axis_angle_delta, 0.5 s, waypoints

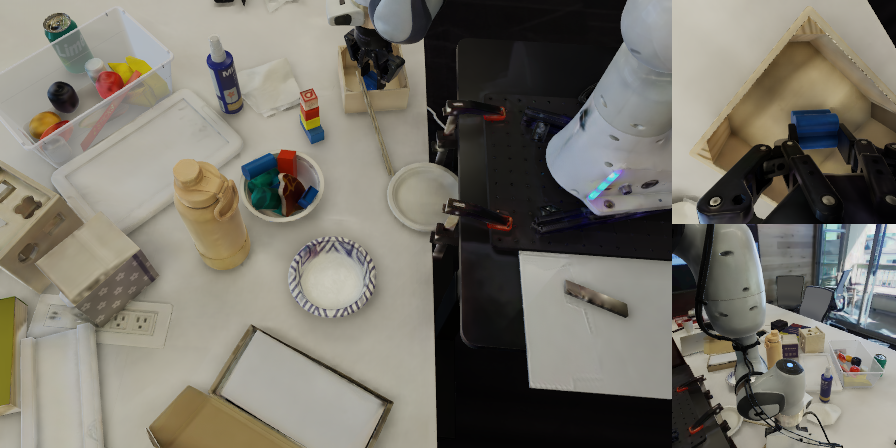R 345 -288 39, -5 2 -100, -78 63 5, 40. Camera 364 511 921, 3 -46 -89, -100 -8 0

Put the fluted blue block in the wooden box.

position: 0.0 0.0 -0.2; rotation: -0.72 0.36 -0.59 0.5; gripper: 0.0
